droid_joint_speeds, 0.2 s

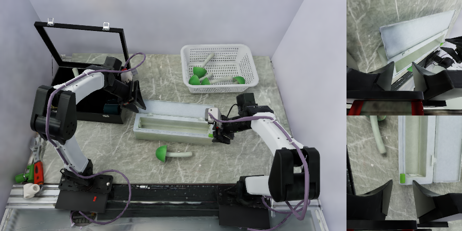R joints 9 76 45 -47 -43 -78, 220 -180 97, 5 70 -72, 100 0 6, 48. L joints -10 99 68 -42 37 -18, 306 134 114, 12 -64 -76, -1 -76 65, 44. Camera -191 -28 939, 50 2 -87, 8 -100 2

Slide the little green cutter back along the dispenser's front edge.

[0.02, -0.02, -0.02, 0.03, 0.01, 0.03, 0.45, 0.00, 0.00, 0.01, -0.02, 0.00, 0.00, 0.50]
